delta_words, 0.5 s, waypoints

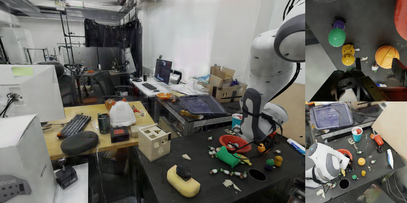R 613 498 678, 51 85 12, -19 -3 98, 51. Camera 603, 0 35 94, 100 -1 0

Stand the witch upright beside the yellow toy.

R left 125 up 4 away 89 tipnear 6 ccw 3 tipleft 24 open 1
